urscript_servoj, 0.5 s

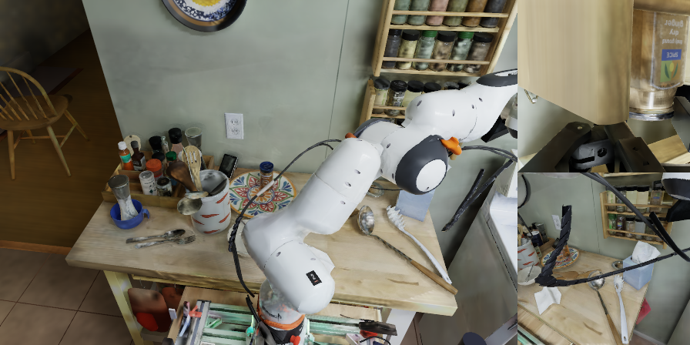R joints -49 40 -14 -64 90 83 -106, 614 -469 442, 80 58 -15, -59 81 -2, 39. Camera -499 -13 979, 76 11 -64, 14 -99 0
servoj([-0.8608, 0.6903, -0.2513, -1.1089, 1.5636, 1.4557, -1.8472])
rq_move(141)

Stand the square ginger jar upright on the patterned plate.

servoj([-0.8658, 0.6293, -0.2377, -1.2526, 1.6528, 1.4726, -1.9774])
rq_move(253)
